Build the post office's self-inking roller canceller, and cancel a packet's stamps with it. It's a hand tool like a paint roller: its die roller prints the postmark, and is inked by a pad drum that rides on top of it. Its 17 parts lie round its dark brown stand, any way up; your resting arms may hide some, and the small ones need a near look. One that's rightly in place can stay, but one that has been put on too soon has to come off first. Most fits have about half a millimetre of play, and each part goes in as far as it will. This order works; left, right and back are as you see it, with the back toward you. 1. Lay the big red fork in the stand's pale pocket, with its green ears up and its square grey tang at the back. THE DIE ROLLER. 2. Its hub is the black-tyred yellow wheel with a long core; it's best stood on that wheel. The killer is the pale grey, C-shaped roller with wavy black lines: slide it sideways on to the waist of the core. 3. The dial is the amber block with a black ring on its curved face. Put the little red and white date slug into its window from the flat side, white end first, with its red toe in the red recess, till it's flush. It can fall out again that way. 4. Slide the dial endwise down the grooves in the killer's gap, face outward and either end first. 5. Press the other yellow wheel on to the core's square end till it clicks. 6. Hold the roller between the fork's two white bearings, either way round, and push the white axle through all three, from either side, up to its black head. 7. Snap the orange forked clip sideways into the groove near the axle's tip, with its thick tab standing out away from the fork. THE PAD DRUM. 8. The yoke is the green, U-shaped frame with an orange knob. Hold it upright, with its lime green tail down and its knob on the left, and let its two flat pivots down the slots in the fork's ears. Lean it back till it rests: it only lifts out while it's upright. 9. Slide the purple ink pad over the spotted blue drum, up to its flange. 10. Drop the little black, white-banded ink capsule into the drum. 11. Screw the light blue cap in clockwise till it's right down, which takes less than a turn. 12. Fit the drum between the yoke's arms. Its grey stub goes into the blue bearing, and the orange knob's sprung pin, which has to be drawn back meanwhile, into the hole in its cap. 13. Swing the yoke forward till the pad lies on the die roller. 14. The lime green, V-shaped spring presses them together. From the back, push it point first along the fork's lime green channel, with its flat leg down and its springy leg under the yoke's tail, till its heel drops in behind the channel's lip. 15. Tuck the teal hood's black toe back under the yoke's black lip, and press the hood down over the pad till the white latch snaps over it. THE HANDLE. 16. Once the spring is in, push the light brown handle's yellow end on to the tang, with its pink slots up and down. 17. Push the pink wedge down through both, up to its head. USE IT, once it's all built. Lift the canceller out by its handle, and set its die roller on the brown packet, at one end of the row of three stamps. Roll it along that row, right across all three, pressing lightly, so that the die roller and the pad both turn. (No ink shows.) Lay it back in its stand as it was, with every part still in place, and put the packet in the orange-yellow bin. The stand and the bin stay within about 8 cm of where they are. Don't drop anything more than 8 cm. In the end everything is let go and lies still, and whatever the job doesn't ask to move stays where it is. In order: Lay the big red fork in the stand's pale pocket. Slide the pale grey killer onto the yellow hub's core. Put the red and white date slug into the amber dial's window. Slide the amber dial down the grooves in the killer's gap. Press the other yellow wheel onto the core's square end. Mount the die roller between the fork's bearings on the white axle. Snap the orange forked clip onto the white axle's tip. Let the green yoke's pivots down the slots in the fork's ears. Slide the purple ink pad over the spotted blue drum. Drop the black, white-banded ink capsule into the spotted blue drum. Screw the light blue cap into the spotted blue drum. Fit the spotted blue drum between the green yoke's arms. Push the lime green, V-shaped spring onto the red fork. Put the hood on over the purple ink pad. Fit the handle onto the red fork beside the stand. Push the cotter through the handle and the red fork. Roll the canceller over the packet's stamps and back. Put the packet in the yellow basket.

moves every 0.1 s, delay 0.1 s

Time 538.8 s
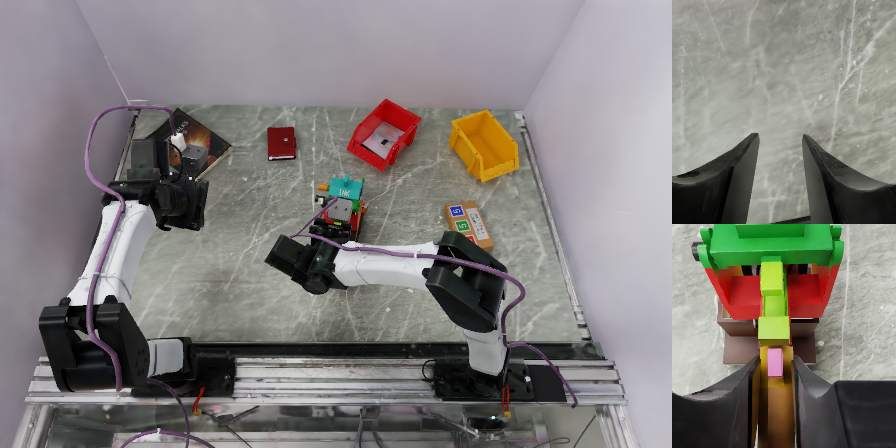C559 R508719372524544587597495476024 L432704375514583555597500475037

R496485506510502503490
R496484506510502503490
R496484506510501503490
R496484506510501503490
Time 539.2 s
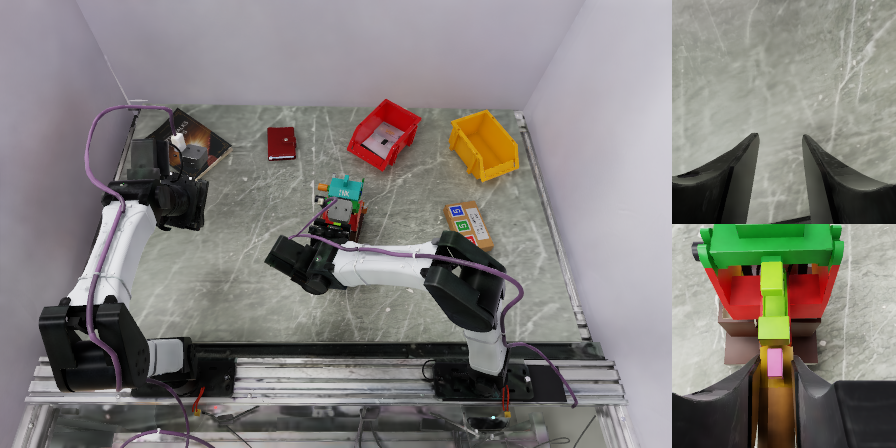C559 R508719373524543587597496476024 L432704375514583555597500475037

R497485505509501502490
R500488503507501500490
R502491502504501499490
R504494501
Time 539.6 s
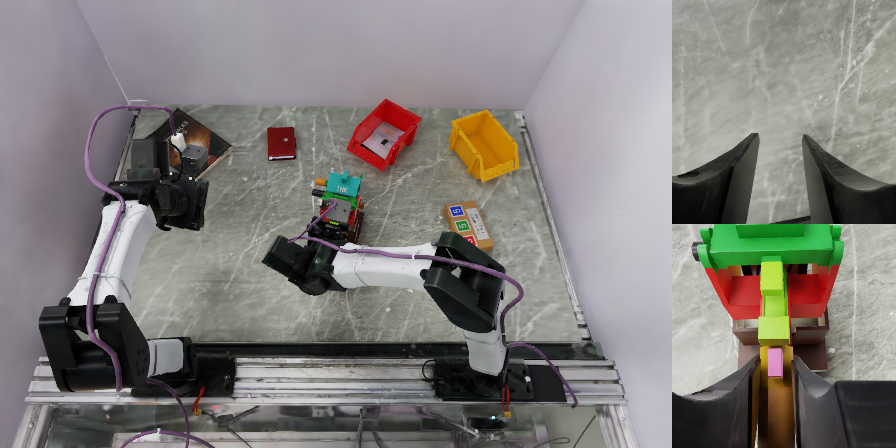C559 R506716374523537590597500475024 L432704375514583555597500475037

R503497500
R502498500
R502499500
R502499499
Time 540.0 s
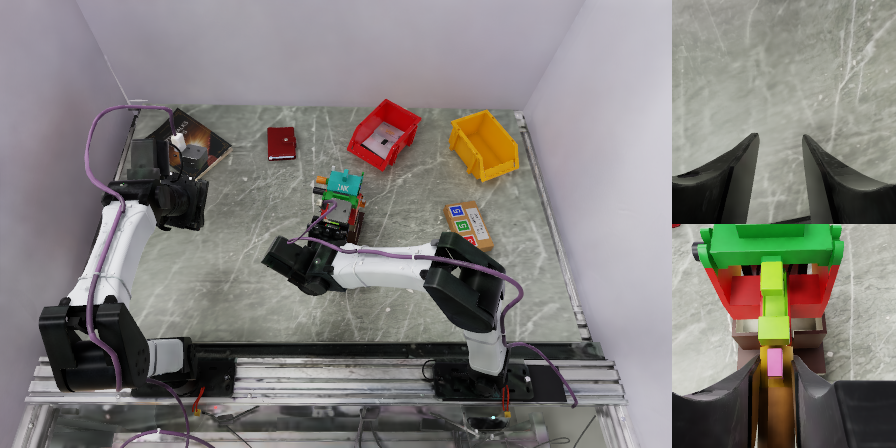C559 R506715374524536590597499474024 L432704375514583555597500475037

R501499499
R501498500
R501498500
R501498500
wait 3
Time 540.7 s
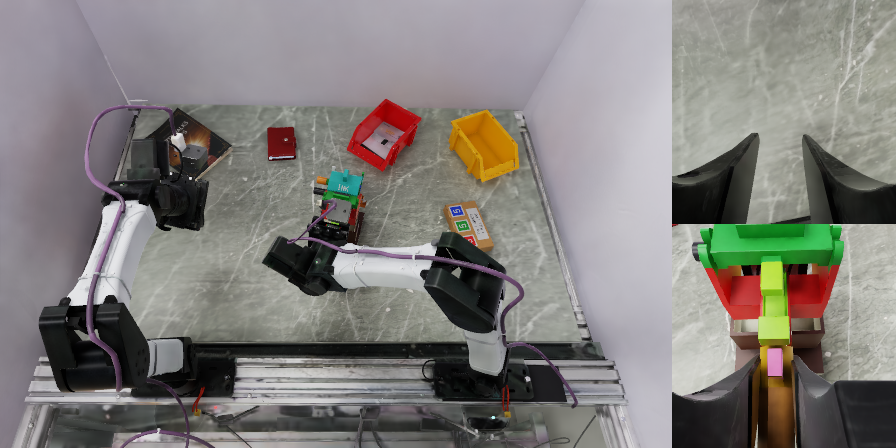C559 R507715374524536590597499474024 L432704375514583555597500475037

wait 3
R499502499
R499505499
R499508499498500501490
R499509500
R499512500
R498515499497499501490
R497517499496499501490
